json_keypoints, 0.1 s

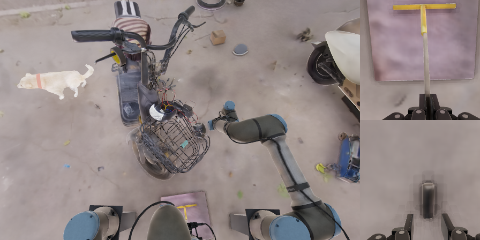R 741 -312 45, 0 0 -100, -99 -13 0, 37. L -80 -36 256, 0 1 -100, 13 -99 -1, 9. Camera 77 21 1467, 43 1 -90, 2 -100 0
{"right": {"points": [740.7, -312.2, 164.9, 769.3, -308.7, 44.9, 712.5, -315.9, 44.8]}, "left": {"points": [-80.4, -37.6, 376.3, -78.5, -50.8, 256.1, -82.3, -22.2, 256.4]}}

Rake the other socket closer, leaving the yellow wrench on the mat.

{"right": {"points": [740.7, -312.2, 165.1, 769.5, -308.7, 45.2, 712.8, -315.9, 45.0]}, "left": {"points": [-80.6, -38.2, 430.0, -79.1, -47.5, 309.9, -81.8, -27.6, 310.0]}}
